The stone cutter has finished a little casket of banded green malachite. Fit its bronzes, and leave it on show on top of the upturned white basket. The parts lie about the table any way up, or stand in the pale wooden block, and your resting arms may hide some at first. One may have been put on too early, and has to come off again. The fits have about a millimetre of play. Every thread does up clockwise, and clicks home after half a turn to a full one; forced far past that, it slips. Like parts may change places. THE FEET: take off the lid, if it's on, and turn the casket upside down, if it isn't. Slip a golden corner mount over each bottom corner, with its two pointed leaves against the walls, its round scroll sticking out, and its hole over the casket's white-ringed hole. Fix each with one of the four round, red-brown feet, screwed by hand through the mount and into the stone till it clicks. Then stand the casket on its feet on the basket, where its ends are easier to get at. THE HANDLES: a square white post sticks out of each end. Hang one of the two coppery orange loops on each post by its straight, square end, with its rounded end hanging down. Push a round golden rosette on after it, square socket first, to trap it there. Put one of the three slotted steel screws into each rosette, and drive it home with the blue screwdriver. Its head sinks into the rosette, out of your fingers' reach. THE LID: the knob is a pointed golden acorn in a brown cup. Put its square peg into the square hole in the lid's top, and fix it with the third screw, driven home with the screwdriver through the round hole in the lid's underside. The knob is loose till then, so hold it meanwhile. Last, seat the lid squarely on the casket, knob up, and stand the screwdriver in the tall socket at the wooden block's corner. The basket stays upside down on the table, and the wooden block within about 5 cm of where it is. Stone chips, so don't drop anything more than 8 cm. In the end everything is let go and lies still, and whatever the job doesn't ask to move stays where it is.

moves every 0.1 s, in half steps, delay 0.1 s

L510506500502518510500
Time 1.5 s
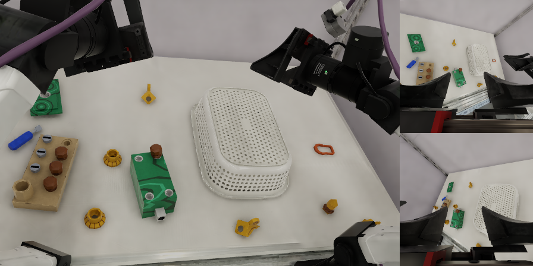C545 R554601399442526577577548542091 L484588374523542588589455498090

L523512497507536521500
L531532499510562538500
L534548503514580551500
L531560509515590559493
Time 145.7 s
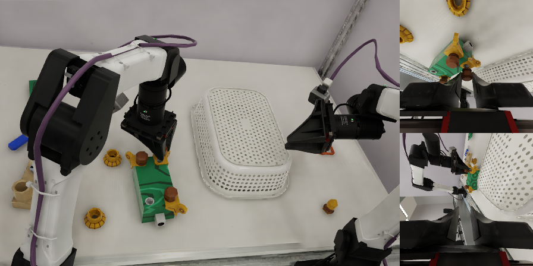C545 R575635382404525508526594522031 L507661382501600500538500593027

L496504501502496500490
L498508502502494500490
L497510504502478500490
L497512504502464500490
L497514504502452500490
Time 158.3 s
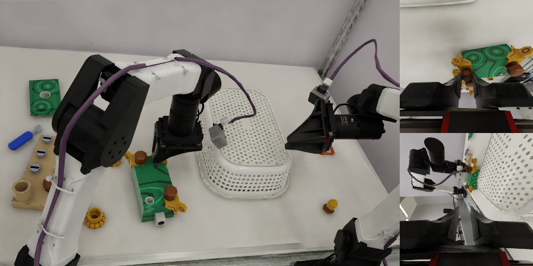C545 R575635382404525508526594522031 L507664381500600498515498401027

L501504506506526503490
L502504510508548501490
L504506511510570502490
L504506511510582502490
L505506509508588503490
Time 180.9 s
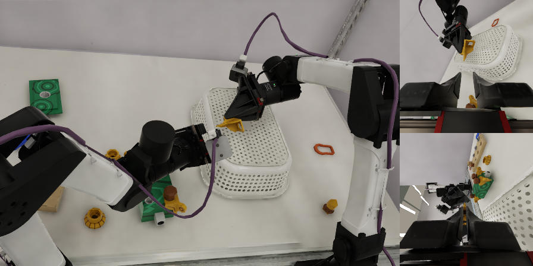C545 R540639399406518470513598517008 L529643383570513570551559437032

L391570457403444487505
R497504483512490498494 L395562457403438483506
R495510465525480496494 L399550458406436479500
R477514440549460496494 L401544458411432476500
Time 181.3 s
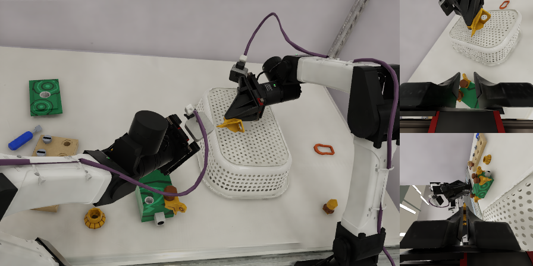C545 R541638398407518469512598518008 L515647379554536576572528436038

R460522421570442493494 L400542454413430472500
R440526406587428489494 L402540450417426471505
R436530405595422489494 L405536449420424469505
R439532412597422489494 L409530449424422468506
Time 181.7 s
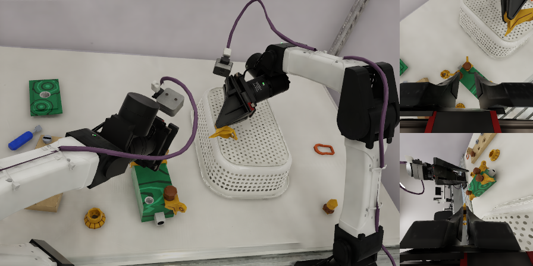C545 R531639386418531451502586552008 L502649376535557574591497459043

R444528420599424489494 L409526449426418468500
R445522425601424489494 L411526448428416469500
R447516427603424490494 L413526446430416467500
R446504431604424492494 L418530445430414467500
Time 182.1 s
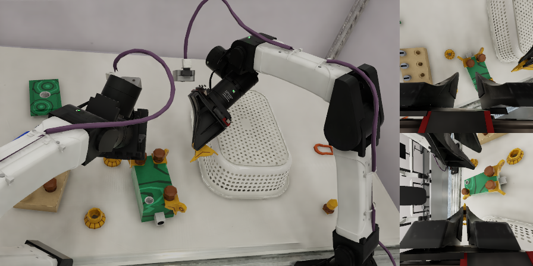C545 R519643371441556441477559578008 L488650374517573566597476501045

R447496435604424494494 L420532443432414467500
R448488441606424496494 L424528444434412467507
R448486443606424496494 L426524444436410468507
R446490443604426496494 L426522442438408470507
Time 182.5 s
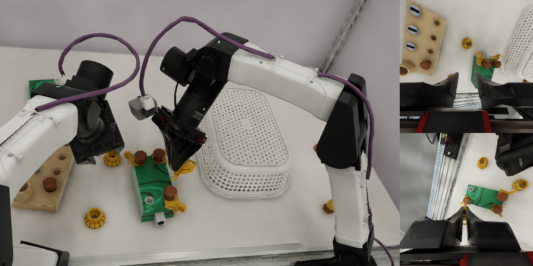C545 R509642355464580452444523580008 L474653371503587549582470549051

R444494445602426496494 L426520442440408470500
R443518449588432492494 L428520440442406473500
R445540451577440488494 L428518440441404475500
R457584475550460479494 L430516444445406477505
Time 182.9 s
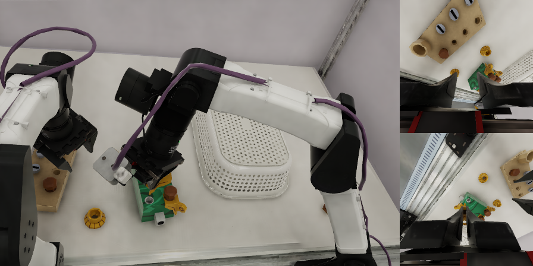C545 R500641341475593472420497560008 L461656368497595530552476582053

R468614495530476474494 L431514451447408478505
R481616517520490479494 L445524461458426481500
R487606528514496486494 L460536469468444487500
R498568528513498494494 L487540466475468490500
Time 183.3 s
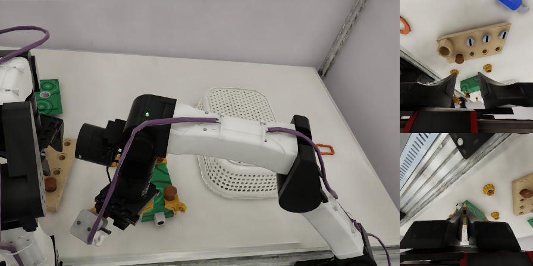C545 R496658335492597479412503548008 L448659366496599510511490599058

R504544527512498498494 L504538464479484491500
R500524524514498500494 L510528465483492493500
R498512524514496502494 L509522467485494494500
R493498521514496504494 L509514471487494494500
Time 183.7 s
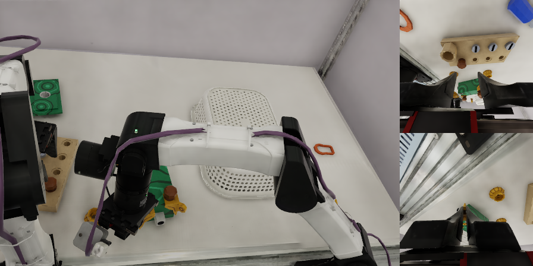C545 R498666336496598479413507548008 L447663365497600506504494600058

R493498521514496504494 L509512471487494494500
R495496521514496504494 L509512469485494494500
R495496519514496504494 L509512469485494494500
R497496518512498504494 L509510471487496494500
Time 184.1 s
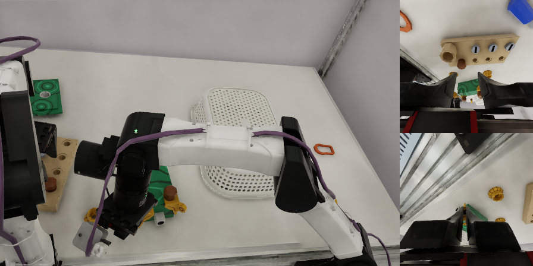C545 R497666337495598481412505547008 L447664364498600505503495600058

R498496512508498501494 L510506475489498494500
R499494508 L509502481492498497500
R497490504 L506500489494500497500
R498490500 L503500494
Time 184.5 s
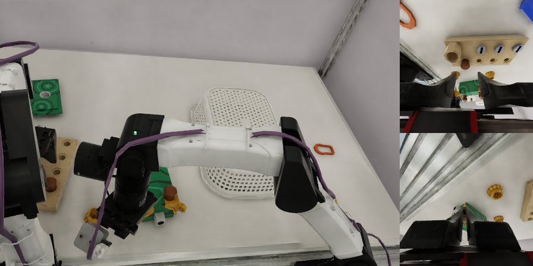C545 R497667339496599484412504547008 L447665362499600501501499600058

R498490498
R498490498
R498490498
R498490498
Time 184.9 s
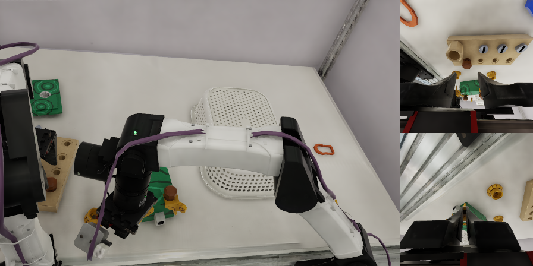C545 R497667339496599484412504547008 L448665361500600500501500600058

R498492498
R500494498
R502496498
hold
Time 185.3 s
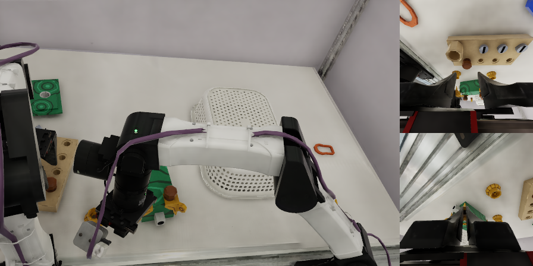C545 R497666339495599485412503547008 L448665361500600500501500600058

hold
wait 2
R495502503501500504494
R492506511503498509494
R497512518505498509494
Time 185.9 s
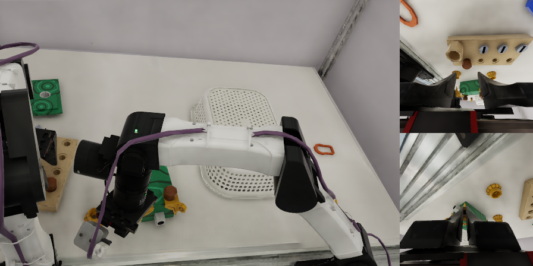C545 R497666339495599485412503547008 L448665361500600500501500600058

R505520523505498507494
R510524526504498503494
R512526526
R506522523502498498494
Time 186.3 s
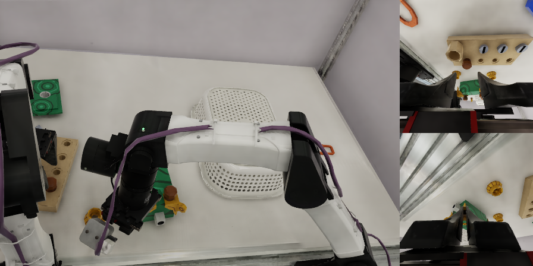C545 R499667342493599485411501546008 L448665361500600500501500600058

R499520520
R498516512
R499516508
R499518506
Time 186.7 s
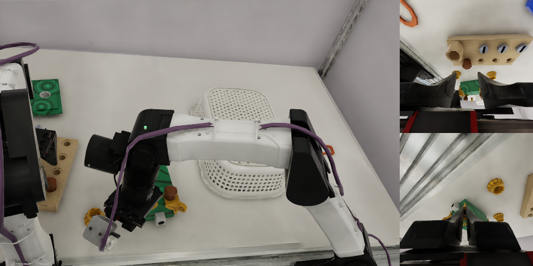C545 R499667343493599485411500546008 L448665361500600500501500600058

R501518506
R501518506
R499518506
R499518506
R501518504
R501516504
R501516504
R501514504
R499512504
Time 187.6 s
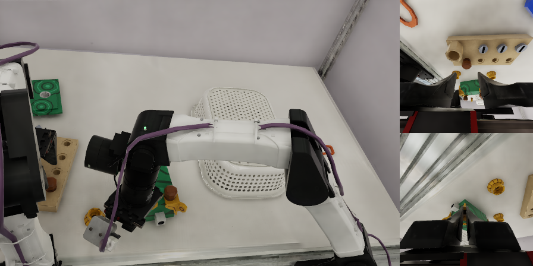C545 R499668343493599485411500546008 L448665361500600500501500600058

R499510504
R499510504
R500508502
R500508502
R500506502
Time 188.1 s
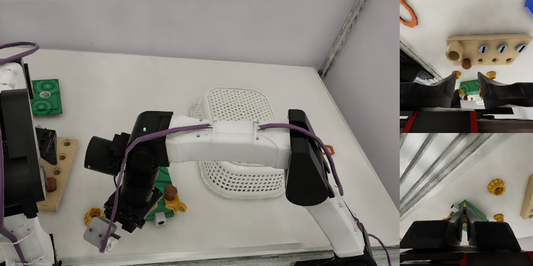C545 R499669343493599485411501545008 L448665361500600500501500600058

hold
hold
hold
hold
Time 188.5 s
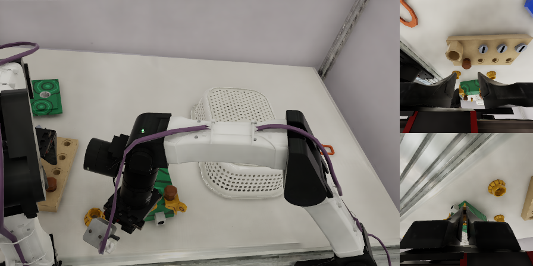C545 R499670343494599485411501545008 L448665361500600500501500600058

R502502502
R502504502502502500494
R502504502502502500534
R502504502502502500534
R502502502500502500529
R503500494
R504498490
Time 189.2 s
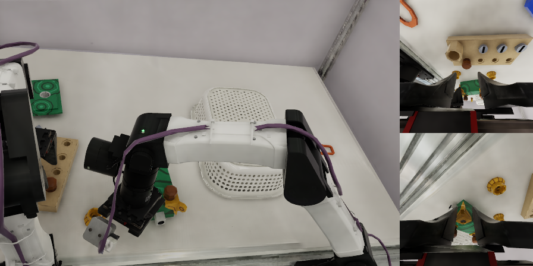C545 R498670345493599487411499546041 L448665361500600500501500600058

R504498490
R504498490
R503498492 L501502504502484500500
R503498492 L501506508504468501500
R505498495 L501516508504452501500
R505498495 L503524507504442501500
R515488496499500494500 L504536499504456501500
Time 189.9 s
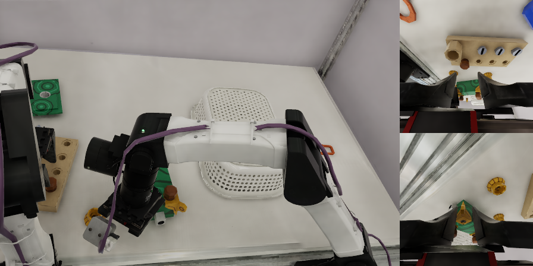C545 R499671345493599487411500546041 L448666363500600501487499599058

R521478497499500492500 L505542495504472501500
R522454501499500492500 L503540496504486501500
R513430506 L503536496504492501500
R495424509501502506500 L503528494502494500500
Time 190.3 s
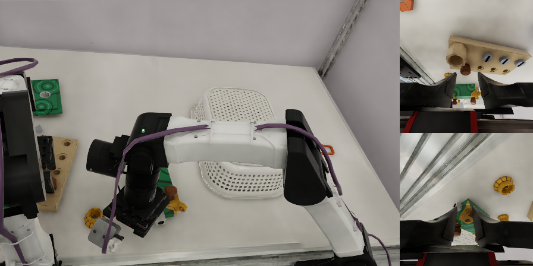C545 R502669344498599486411505546041 L448671362500600500478500598058

R486434510501502508500 L506524489498494500500
R500450510501512508500 L506518489496494499500
R510450512500522510500 L506516489496494499500
R550434516500542512500 L506514489496496499500
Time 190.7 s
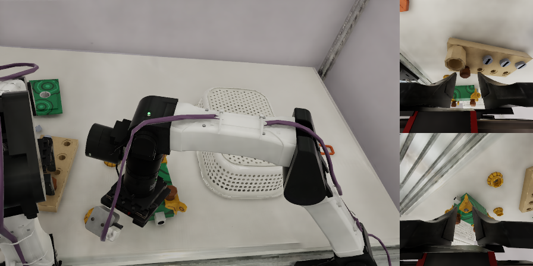C545 R501662345496599486413503549041 L448673362499600501478499597058

R584404521501556516500 L506514489
R605370527502566525500 L506514487
R607354531506572529500 L506514487
R610374533505576531500 L506512489
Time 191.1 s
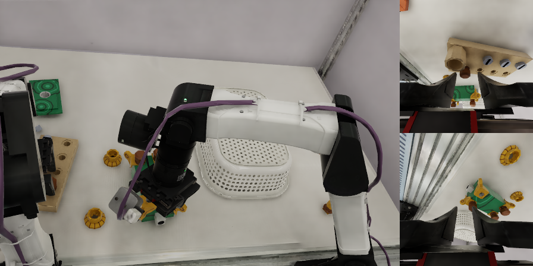C545 R518648347488599487429501570041 L448673361500600501477499597058

R616406534504578527500 L503508494
R628442536505582523500
R631460541505586523500
R639474540506586523507
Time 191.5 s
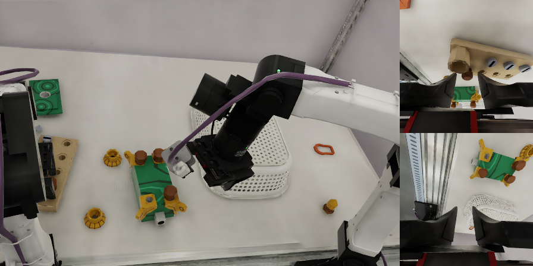C545 R541636350476597494460496592041 L448674360500600500476500597058

R643482541506586523507
R646488539506582523508
R644492537505578521500
R638498538506572523506
